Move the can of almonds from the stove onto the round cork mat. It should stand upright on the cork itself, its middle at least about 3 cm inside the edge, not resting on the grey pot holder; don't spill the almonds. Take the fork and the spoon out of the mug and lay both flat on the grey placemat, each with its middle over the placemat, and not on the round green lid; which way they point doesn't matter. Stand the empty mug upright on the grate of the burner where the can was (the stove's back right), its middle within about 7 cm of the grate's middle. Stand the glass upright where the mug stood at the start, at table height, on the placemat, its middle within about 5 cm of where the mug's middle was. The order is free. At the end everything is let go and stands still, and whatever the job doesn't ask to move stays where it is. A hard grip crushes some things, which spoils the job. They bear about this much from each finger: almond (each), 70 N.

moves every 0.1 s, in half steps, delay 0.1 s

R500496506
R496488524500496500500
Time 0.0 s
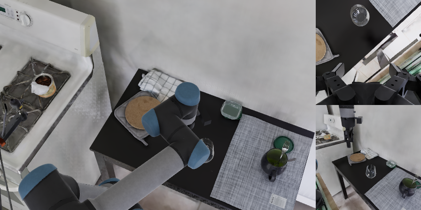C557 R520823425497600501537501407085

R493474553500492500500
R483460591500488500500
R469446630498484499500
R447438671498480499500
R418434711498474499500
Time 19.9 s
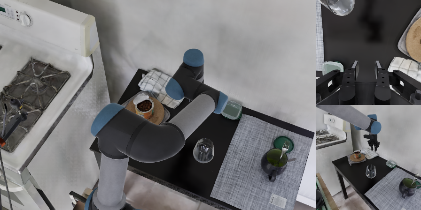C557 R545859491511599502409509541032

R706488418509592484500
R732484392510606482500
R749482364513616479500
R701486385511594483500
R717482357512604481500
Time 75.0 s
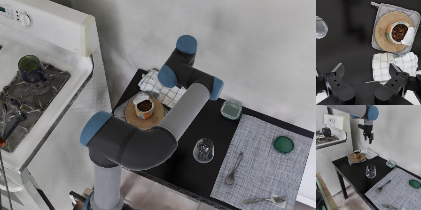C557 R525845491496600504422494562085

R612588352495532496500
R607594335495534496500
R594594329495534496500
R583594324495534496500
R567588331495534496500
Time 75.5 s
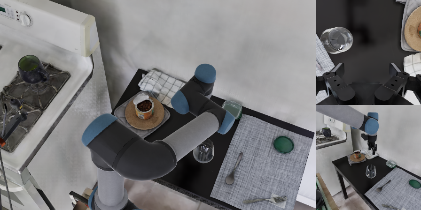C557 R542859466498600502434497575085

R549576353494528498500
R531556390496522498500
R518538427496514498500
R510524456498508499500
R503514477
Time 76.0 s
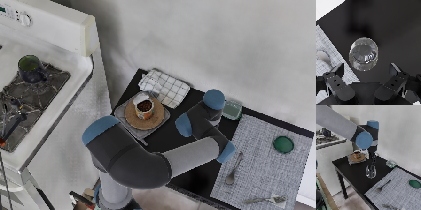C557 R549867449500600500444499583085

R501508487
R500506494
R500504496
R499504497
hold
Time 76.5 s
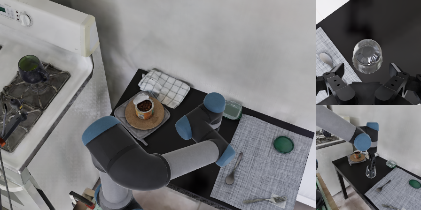C557 R549868447500600500445500583085

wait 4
R499526502
R497576501
R494602500
R494592500
R494566500
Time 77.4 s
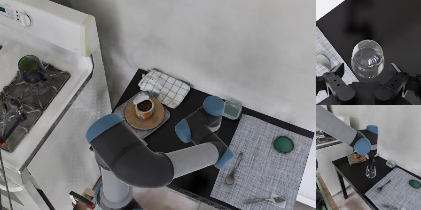C557 R549875447500600500445500583085

R496540500
R497520501
R497510501
R497506501
R498504499
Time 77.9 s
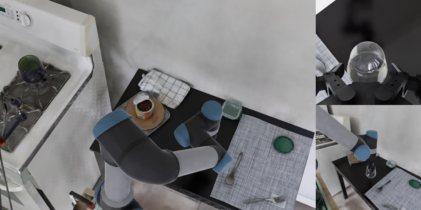C557 R548881447500600500445500583085

hold
hold
hold
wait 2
R500498500500500500460
R500498500500500500460
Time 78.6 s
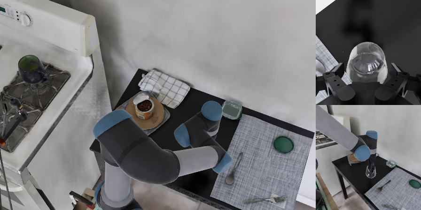C557 R548882447500600500445500583085

R500498500500500500460
hold
R502496501500500500460
R500496500500500500460
R506466502500500500460
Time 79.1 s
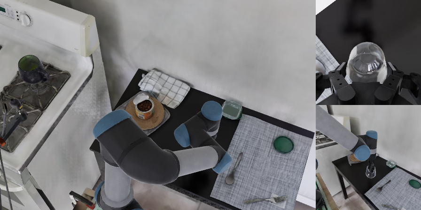C557 R548882447500600500445500583072

R510436502
R535408504
R560388506
R557408504
R544432503
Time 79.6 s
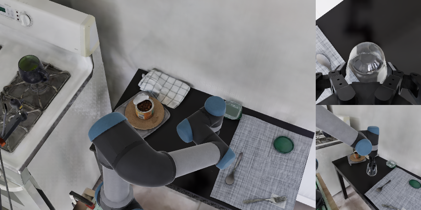C557 R551873447499600500445500583072

R528458501
R517478501
R510488502
R506492500
R504494502
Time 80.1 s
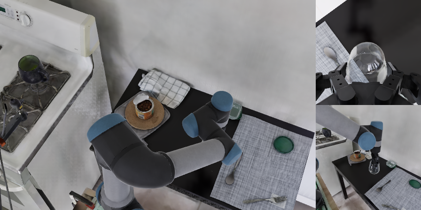C557 R555866447499600500445500583072

R502496501
hold
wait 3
R528504501500504500490
R602512500500512500490
R705526489500524500490
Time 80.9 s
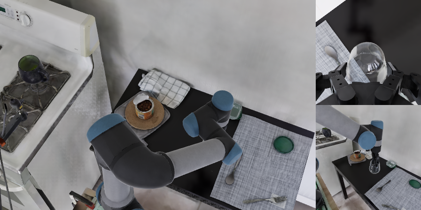C557 R557866447500600500445500584072

R806546464500534500490
R767542463500530500490
R701536466500522500490
R722550442500524500490
R735562421500526500490
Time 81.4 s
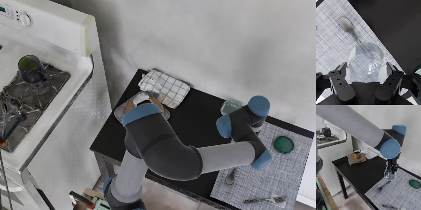C557 R593870444500600500458500591072

R696554431500522500490
R672552432500520500490
R612538452500514500490
R568526468499508502490
R536518482
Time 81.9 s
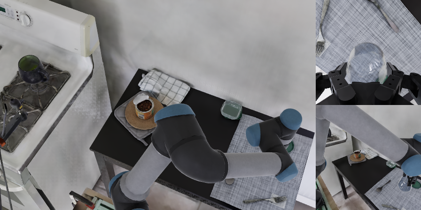C557 R619877434500600500467500594072

R517512490
R508508497
R503508497
R501506498
R500504500
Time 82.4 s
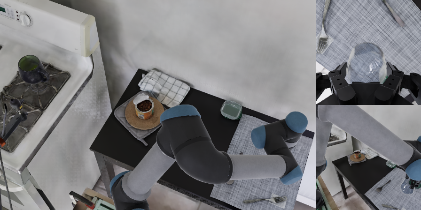C557 R621878433500600500468500595072

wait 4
R498500499
R498502499
R498504499
R500506500
R500508500
R500510500
R498512499
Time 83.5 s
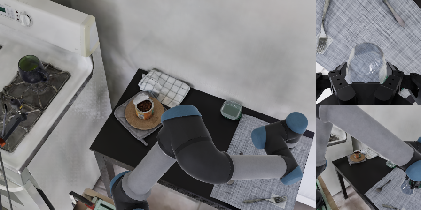C557 R621879433499600500468500595072

R498512499
R498512499
R498512499
R498512499
R498512499
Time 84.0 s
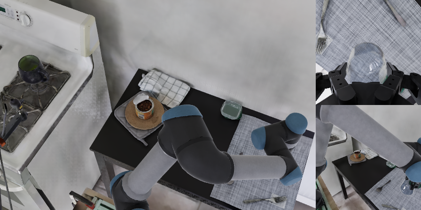C557 R621880433499600500468500595072

R498512499
R498512499
R498512499
R498512499
R498512499
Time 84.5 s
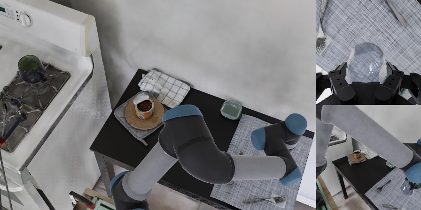C557 R621881433499600500468500595072

R500500500
hold
R498498499
hold
R500498500500500500514
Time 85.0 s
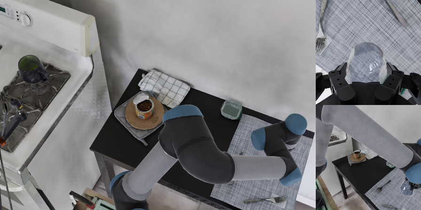C557 R621881433499600500468500595072

R500498500500500500513
R500498500500500500513
R500498500500500500513
R500474500500500500511
R500450500
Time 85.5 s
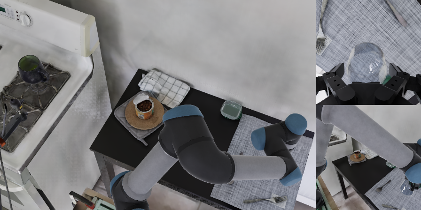C557 R621881433499600500468500595085

R491416492
R479388483
R464372467
R451364456
R446366449
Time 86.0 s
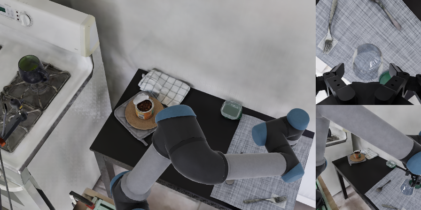C557 R618867431499600500468500595085

R442374447
R454406459
R467438471
R481466483
R489484491
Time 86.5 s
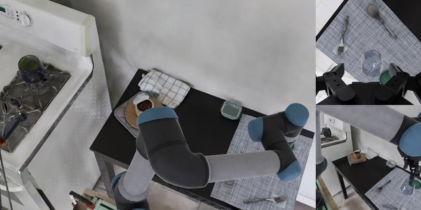C557 R612852425499600500468500595085

R493494495
R495498496
R497500497
hold
hold
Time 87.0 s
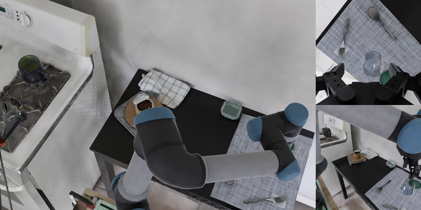C557 R611851424499600500468500595085

hold
hold
hold
hold
hold
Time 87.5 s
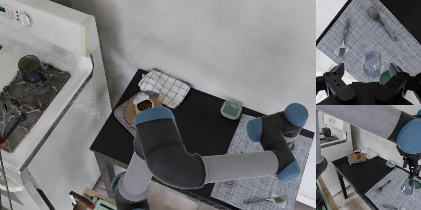C557 R611851424499600500468500595085

hold
hold
hold
hold
hold
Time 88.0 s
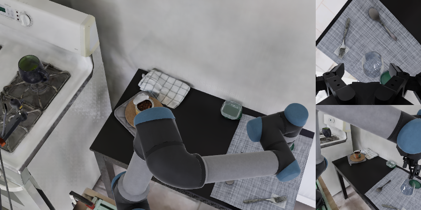C557 R611851424499600500468500595085

hold
hold
hold
hold
hold
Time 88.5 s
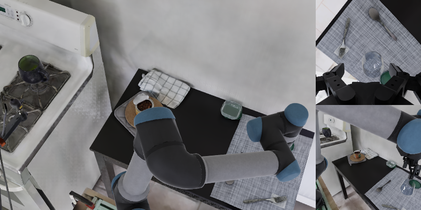C557 R611851424499600500468500595085

done
